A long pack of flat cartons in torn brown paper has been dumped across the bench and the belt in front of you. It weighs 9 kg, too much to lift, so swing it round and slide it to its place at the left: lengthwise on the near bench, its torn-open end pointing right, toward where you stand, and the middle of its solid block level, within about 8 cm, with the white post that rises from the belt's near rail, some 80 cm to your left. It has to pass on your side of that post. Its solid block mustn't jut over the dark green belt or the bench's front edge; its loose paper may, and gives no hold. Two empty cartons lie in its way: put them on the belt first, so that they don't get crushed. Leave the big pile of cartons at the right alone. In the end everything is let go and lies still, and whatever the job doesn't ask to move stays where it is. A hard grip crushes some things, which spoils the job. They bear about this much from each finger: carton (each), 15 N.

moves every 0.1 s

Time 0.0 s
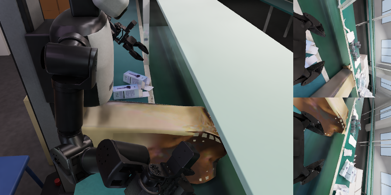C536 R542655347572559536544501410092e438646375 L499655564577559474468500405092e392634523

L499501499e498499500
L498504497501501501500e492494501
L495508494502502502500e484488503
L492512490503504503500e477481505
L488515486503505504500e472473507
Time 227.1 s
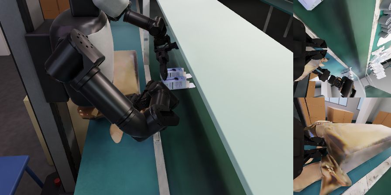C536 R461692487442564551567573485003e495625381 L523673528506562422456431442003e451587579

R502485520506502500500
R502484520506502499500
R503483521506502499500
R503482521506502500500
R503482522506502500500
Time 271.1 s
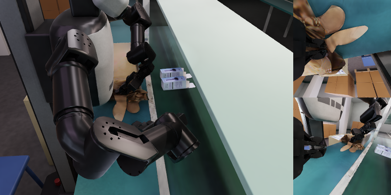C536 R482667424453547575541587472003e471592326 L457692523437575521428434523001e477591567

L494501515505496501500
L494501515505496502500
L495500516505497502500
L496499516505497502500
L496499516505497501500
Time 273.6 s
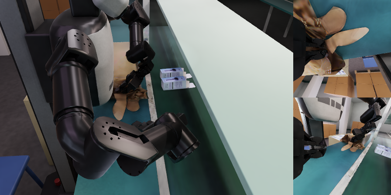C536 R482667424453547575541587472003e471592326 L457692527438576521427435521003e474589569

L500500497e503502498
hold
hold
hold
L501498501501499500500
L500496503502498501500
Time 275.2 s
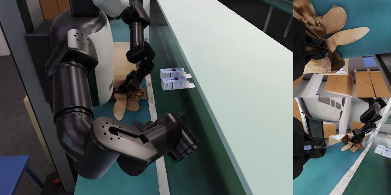C536 R482667424453547575541587472003e471592326 L456691527437574522428433518002e475589568

L497500514504497501500
L497500515505497501500
L496500514505497501500
L496500515505497501500
L496500515505497501500
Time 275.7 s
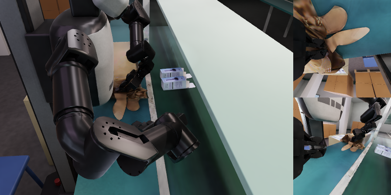C536 R482667424453547575541587472003e471592326 L456691528437575522427434518002e474589569

L496500515505497501500
L496501514504497501500
L496500515504497501500
L495500515505497501500
L495500515505497501500
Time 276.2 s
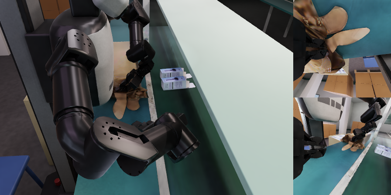C536 R482667424453547575541587472003e471592326 L457691530437575522427434517002e474588569

L495500514505497501500
L495500514505497501500
L495500514504497501500
L496500514504497501500
L496499514504498501500
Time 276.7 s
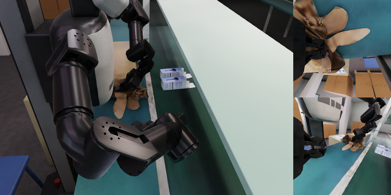C536 R482667424453547575541587472003e471592326 L457690531438575523427434516002e473588570

L496499514505498501500
L495499514505497501500
L495499517505497501500e495498504
L495499518505497501500e494497504
L494499515504497501500
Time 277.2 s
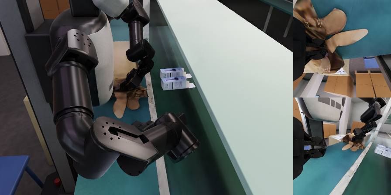C536 R482667424453547575541587472003e471592326 L457690531438575523426435516002e474588569

L491500524506496502500e491497506
L492501517505497501500
L488502527507496502500e489497507
L500500500500500500500
L500500500500500500500
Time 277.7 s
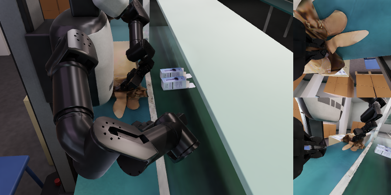C536 R482667424453547575541587472003e471592326 L458690531439576523425435516003e474588569

L500499496
L502499495
hold
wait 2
L499501498500499501500
L499502497501499502500
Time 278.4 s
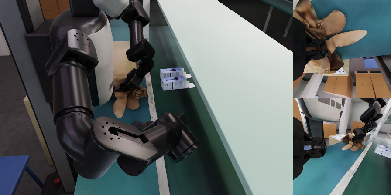C536 R482667424453547575541587472003e471592326 L458690529438575523426435516003e474588569

L501503497
L501503497501499502500
L500503497
L501503497501498502500
L500502498
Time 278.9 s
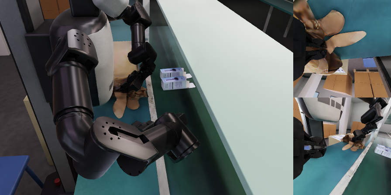C536 R482667424453547575541587472003e471592326 L458691528436573523428432514003e476590567

L501502500
L499503502
L500504502
L499504502
L499504503
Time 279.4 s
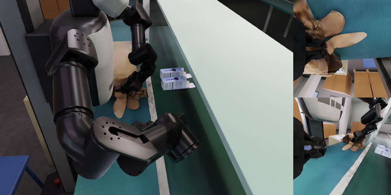C536 R482667424453547575541587472003e471592326 L458693528436573522428432514003e476591567

L499502502
L499501502
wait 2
L499498505
L498497510
L499495509
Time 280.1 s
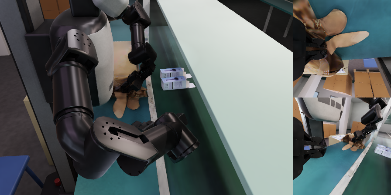C536 R482667424453547575541587472003e471592326 L458693530436573523428432514003e475590568

L499496507
L499498506501500499500
L498499506
L498500505
L497501506
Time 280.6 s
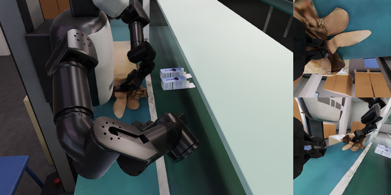C536 R482667424453547575541587472003e471592326 L457692532437574523427433514003e473589569

L497501506
L498501507
L498500508503499500500
L498500509503498500500
L497500509503498500500
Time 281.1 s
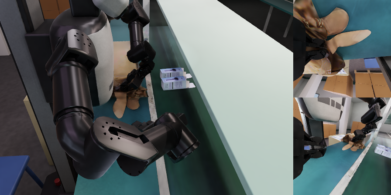C536 R482667424453547575541587472003e471592326 L457692532437574523427434515002e473588570

L497500510503498501500
L497500511503498501500
L497500512504498501500
L497500513504498500500
L497500514504498500500
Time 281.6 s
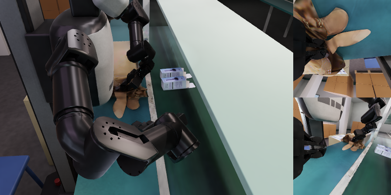C536 R482667424453547575541587472003e471592326 L457692532438575523427434516002e473588570

L497500514504497501500
L497499514505497501500
L497499514505497501500
L497500515505497501500
L496499516505497501500e495498503
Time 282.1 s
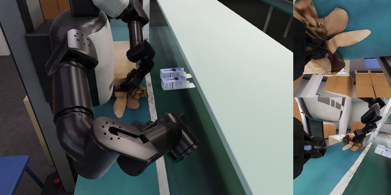C536 R482667424453547575541587472003e471592326 L457692533438575523426434516002e472588570

L497499515504497501500
L496500516505497501500e495498503
L496501515505497500500
L495501514504497500500
L495500514504497501500
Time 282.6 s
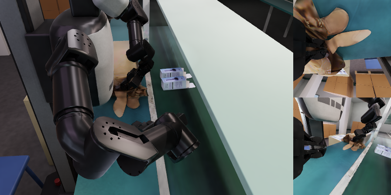C536 R482667424453547575541587472003e471592326 L457692534438575523426435515002e471587571

L495500515505497501500
L496500514505497501500
L496500515505497501500
L496500515504497501500
L496500515504497501500
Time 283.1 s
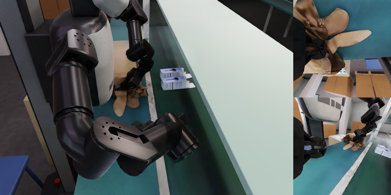C536 R482667424453547575541587472003e471592326 L457691536439575523426435514002e470587572

L496499514504497501500
L496499514505497501500
L496499514505497501500
L496499513504498501500
L496499513504498501500
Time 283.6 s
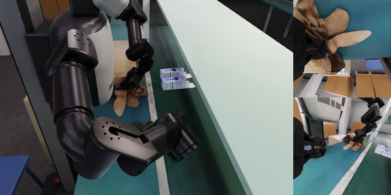C536 R482667424453547575541587472003e471592326 L457691537439575524425435514001e470586572

L496499513504497501500
L496499513504497501500
L496499513504497501500
L496499513504497501500
L495499513504498501500
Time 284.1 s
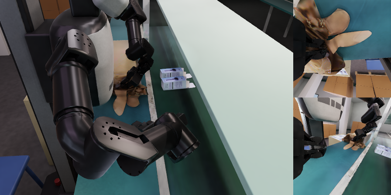C536 R482667424453547575541587472003e471592326 L457691538439576524425435513002e469586573

L496499513504498501500
L495500517505498501500
L494501516505497501500
L494502515505497501500
L494501515505497501500
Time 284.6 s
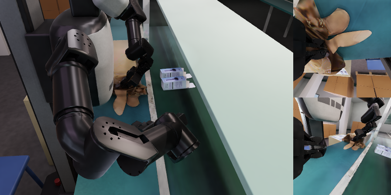C536 R482667424453547575541587472003e471592326 L457691539439576525425435514002e469585573

L495500515505497501500
L496499515505497501500
L496499515504497501500
L496499514504497501500
L496499515505497501500e494498503
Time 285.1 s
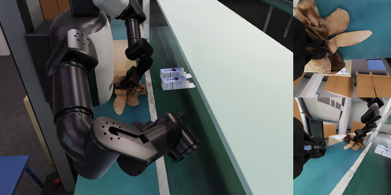C536 R482667424453547575541587472003e471592326 L457691540439575525425435513002e468585573

L497499515504497500500
L496500514504497500500
L496500513504497501500
L495501516505497501500e496498502
L495501514504497500500
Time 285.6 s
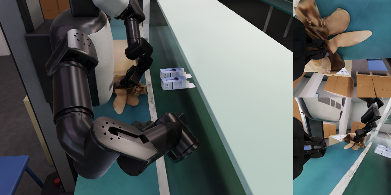C536 R482667424453547575541587472003e471592326 L457691541440576526424436512002e467585574

L496500514504497500500
L496499515504497501500
L497498514505497501500
L498498513505497501500
L497499513504497501500
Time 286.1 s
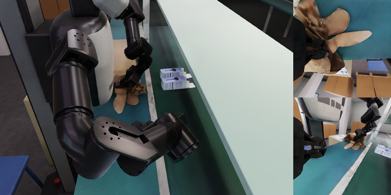C536 R482667424453547575541587472003e471592326 L456691542440576526424436512002e466584574

L497499517505497501500
L496500516505497500500
L496501514505497500500
L496501514504497501500
L496501514504497501500
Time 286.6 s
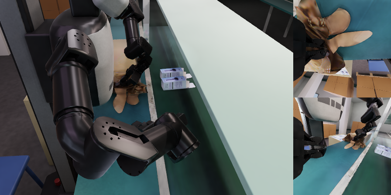C536 R482667424453547575541587472003e471592326 L456690543440576526424436511002e465584575

L497500515505497501500
L497500515505497500500
L497500515505497500500
L497500515504497500500
L497500514504497501500
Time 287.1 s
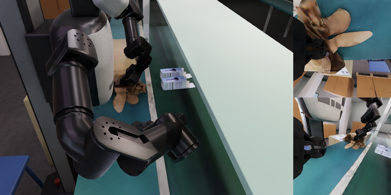C536 R482667424453547575541587472003e471592326 L456690545440576526424436510002e464583575

L497500513504497501500
L496500518505497501500
L496501516505497500500
L497500515505497500500
L498499514504497500500
